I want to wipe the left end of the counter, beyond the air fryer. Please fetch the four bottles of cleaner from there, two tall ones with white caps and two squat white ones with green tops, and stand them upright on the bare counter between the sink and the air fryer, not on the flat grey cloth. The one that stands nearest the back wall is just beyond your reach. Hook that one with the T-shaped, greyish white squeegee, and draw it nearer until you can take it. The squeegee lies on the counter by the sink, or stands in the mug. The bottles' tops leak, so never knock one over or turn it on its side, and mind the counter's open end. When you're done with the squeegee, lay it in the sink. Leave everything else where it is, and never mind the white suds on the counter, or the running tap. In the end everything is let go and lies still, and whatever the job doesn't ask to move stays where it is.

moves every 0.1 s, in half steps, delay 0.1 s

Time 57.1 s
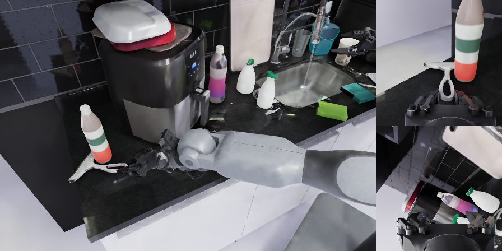C543 R629600463401505512510589545088e795583436 L443655364416550520525503597032e583595314

L528502485500534500490
L526504481500532500490
L523504478499530501490
L522506477497526500490
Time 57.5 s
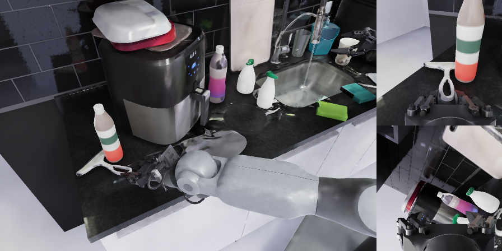C543 R629600463401505512510589545088e795583436 L448654360424549543550502586032e584595297

L522508474499522499490
L520508472499520499490
L522510471499518499490
L522508471499516499490
